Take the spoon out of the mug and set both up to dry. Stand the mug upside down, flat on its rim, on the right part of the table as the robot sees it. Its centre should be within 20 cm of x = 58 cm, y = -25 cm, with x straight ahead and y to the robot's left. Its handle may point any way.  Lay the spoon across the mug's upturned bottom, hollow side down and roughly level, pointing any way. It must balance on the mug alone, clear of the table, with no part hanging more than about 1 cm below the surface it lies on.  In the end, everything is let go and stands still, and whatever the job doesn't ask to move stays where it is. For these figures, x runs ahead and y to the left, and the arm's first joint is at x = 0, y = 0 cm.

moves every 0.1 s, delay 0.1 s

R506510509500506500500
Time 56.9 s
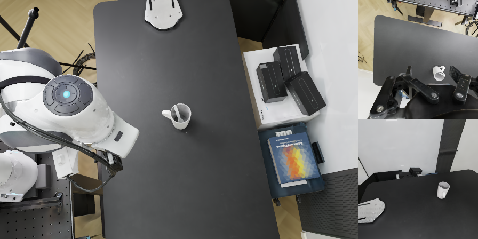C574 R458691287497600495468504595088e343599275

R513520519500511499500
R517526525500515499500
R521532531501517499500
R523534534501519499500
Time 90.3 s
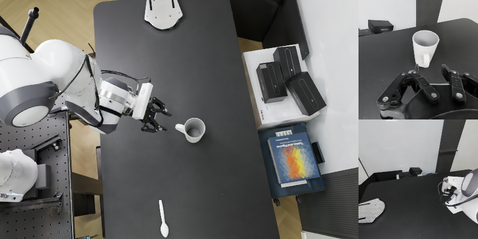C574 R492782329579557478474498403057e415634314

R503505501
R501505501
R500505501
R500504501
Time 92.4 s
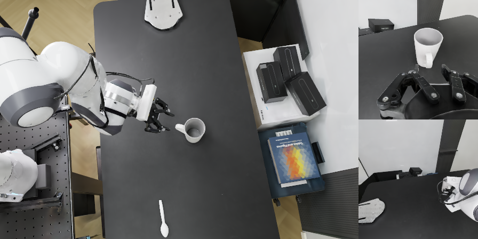C574 R495786330579557479475500403057e418638314

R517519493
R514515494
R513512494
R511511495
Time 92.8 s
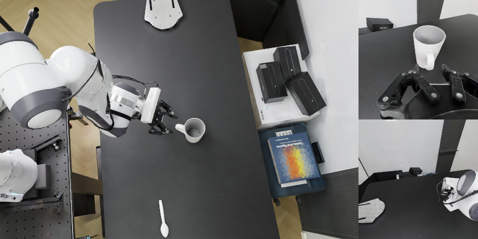C574 R499790328580557479474499403057e420643315

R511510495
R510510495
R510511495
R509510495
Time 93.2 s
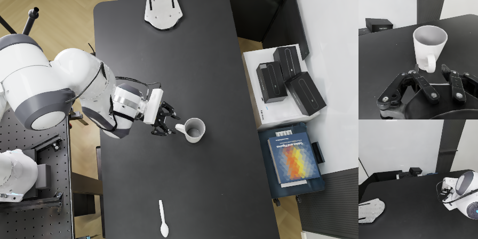C574 R501792328580556479474500403057e421644314

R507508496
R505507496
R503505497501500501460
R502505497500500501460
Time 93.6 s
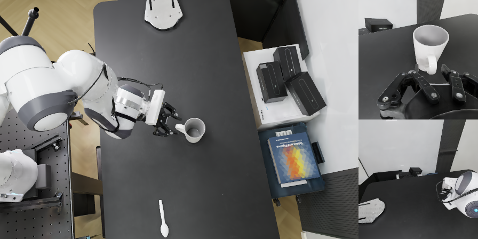C574 R502793328580556479474500403053e422645314

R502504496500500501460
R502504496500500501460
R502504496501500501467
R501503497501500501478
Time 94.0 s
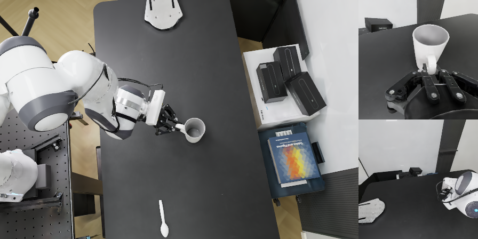C574 R502793327580556479475500403018e422646314

R501502499501500501483
R500502499500500501483
R499502500500500501483
R498502500
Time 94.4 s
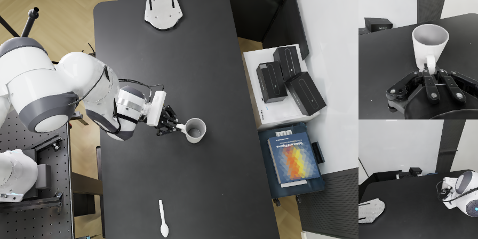C574 R503793327580557479475500403018e422645313

R498502500
R498502500
R498502500
R498502500
R498502500
R498502500
R498502500
R498502500
R498502500
R498502500
R498502500
R500486495504506500490
R501469490509511498490
R503455484513517497490
R503442480515520495490
R504440478516522492490
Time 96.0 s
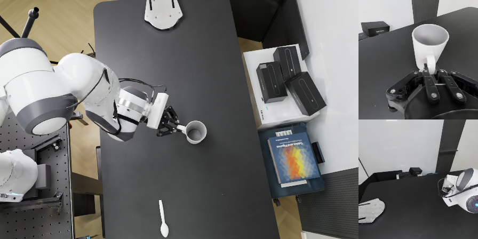C574 R505788323577559476461513409018e422642310

R502443477516522490490
R500454476516522489490
R499464475515522489490
R500472474514522488490
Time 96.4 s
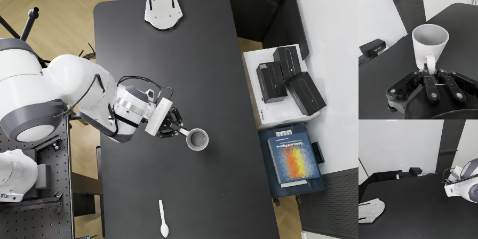C574 R507781317575559470445531423018e421636306

R501475474514523486490
R503475474513523485490
R504475474513523484490
R504476474512523484490
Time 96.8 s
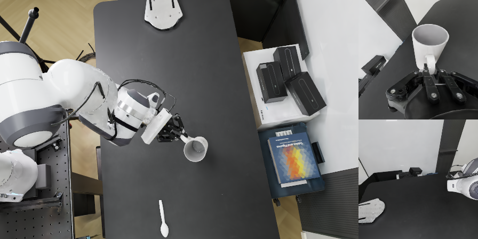C574 R508780311574557465435547440018e421636304

R505477473512523483490
R505478473512522483490
R505480473512522483490
R505481473511522483490
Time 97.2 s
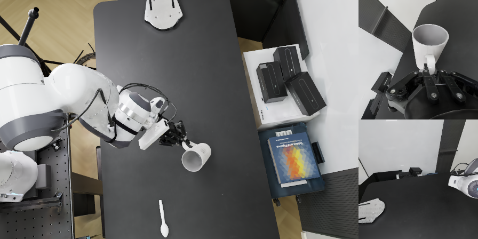C574 R509779304573554458432563463018e422636302

R506481474511522482490
R507481475511522482490
R508481475511522482490
R509481475510522481490
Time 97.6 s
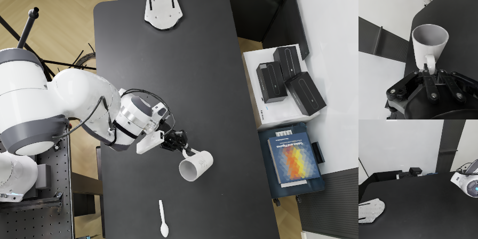C574 R510778297571552451436576487018e423637300

R510481475510522481490
R510481475510521481490
R509482475510521480490
R509482475509521480490
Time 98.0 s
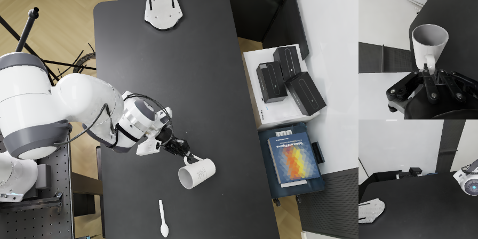C574 R512778290568549445448585511018e425639299

R509482474509521480490
R509482475508521480490
R509481475508521480490
R508481475508521479490
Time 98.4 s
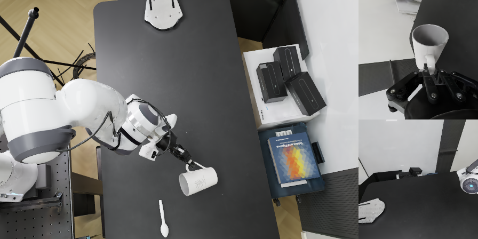C574 R514777283564546439466589531018e426641297

R508481475507521479490
R507481474507521479490
R507482474507520479490
R507482474506520478490
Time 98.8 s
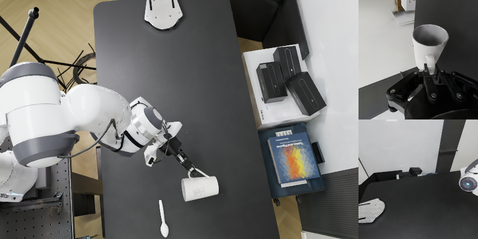C574 R517777276560543433490588547018e428643295

R507482474506520478490
R506481474505520478490
R506481475505520478490
R506481474505520478490
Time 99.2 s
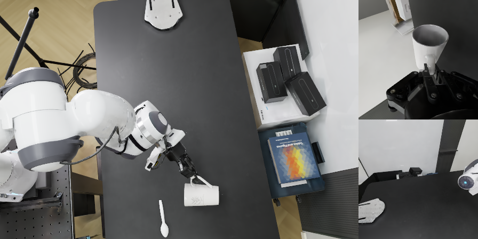C574 R519777268555539426519580557018e430646293

R506481474504520478490
R506481474504520477490
R505481473503520477490
R505481474503520477490
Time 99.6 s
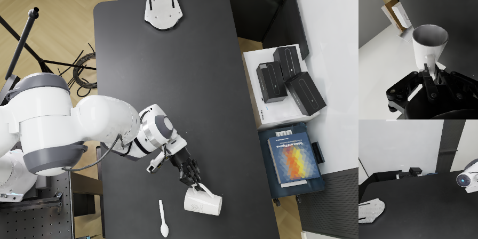C574 R521776261550536421545567559018e432650292

R505481474502519477490
R505481474502519477490
R505481474502519477490
R504481473501519477490
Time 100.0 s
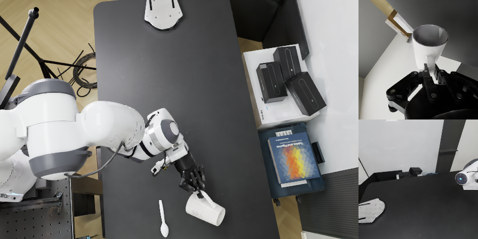C574 R523776255544533417565552555018e433653290

R504482473501519476490
R504484473500519476490
R504487473500519476490
R504492474500518477490
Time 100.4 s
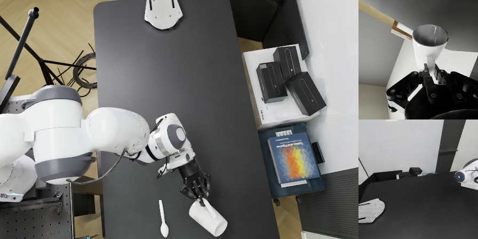C574 R525776247538530412583531546018e435658288

R503496476499517479490
R502496481498514483490
R501496485497512487490
R500494489497511489490
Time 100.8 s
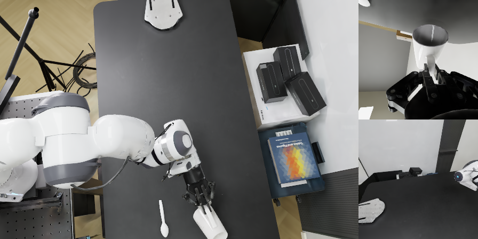C574 R526781241532528410592511536018e437665287

R499491491496510491490
R499489492495509492490
R498488492495508494490
R498488492495508494490
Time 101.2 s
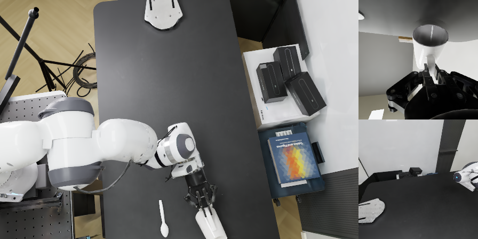C574 R527784239530528409595503532018e438669286

R498488492495508494490
R497488493495507495490
R496488495495506497490
R494487497495505499490
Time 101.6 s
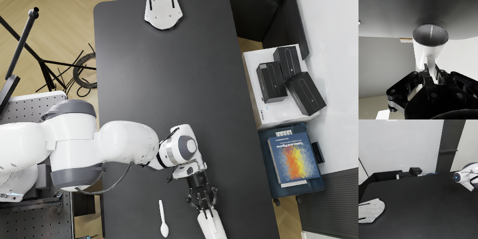C574 R528784238529527408595499530018e438671286

R494487498495505500490
R493487498495505500490
R493487498495505500490
R494487499495504501490
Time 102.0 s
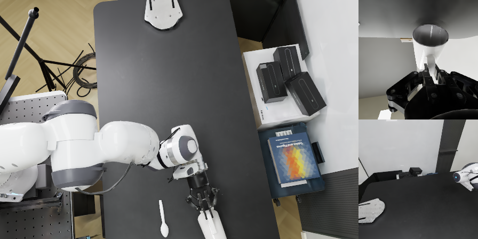C574 R527784237527526407596498527018e438672286

R496488501496502501490
R499489502497501501490
R501492502
R501494501
